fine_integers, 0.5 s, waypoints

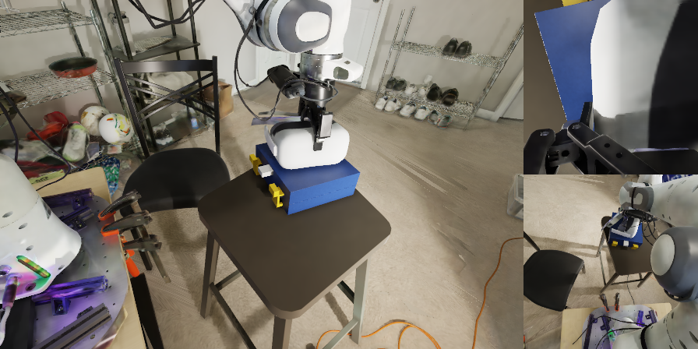R 636 -73 80, -2 -8 -100, 32 94 -8, 87. Camera 223 -494 441, 41 65 -64, 86 -52 3
63599,-7277,7963,-5105,-30866,1290,8697

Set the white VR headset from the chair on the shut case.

63018,-6632,16407,-5074,-30832,1405,8716
